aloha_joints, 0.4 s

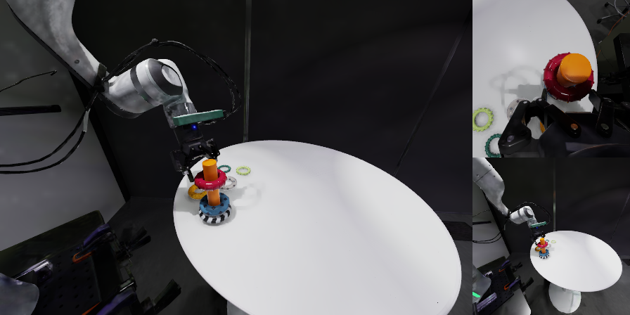R joints -6 7 13 -135 -41 128 -50, 478 -38 130, -3 -51 -86, -100 3 1, 82. Camera 255 -416 428, 60 64 -48, 72 -69 -2
[-0.108, 0.124, 0.235, -2.362, -0.722, 2.238, -0.873, 0.93]

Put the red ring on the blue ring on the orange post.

[-0.107, 0.272, 0.202, -2.363, -0.878, 2.363, -0.733, 0.77]
